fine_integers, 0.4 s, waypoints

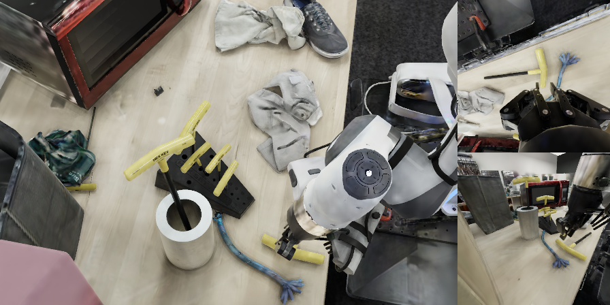R 356 259 65, 23 -8 -97, 33 94 0, 33. Camera 393 650 1026, 9 -50 -86, -98 -18 -1
35613,25942,6547,4865,28569,-602,3287

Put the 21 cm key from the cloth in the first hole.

36347,25948,1472,4839,28352,-277,3244
